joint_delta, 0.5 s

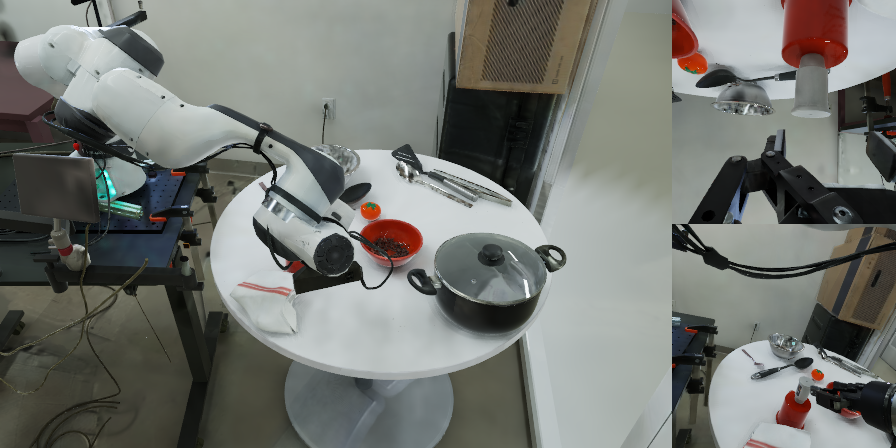R joints -68 70 43 -70 -2 83 -136, 495 -241 188, -21 84 -50, -96 -26 -4, 66. Camera 562 -1166 924, 1 79 -62, 100 -1 0

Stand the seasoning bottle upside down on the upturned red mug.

R502512503518502492500501
